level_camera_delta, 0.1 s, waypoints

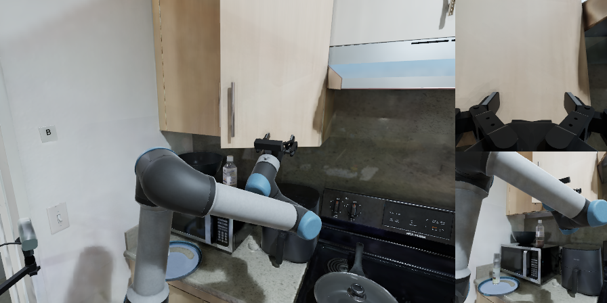R 201 174 962, 39 -43 82, 90 0 -43, 85. Camera 806, 0 23 97, 100 0 0

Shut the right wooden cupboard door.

R496502520500500500499
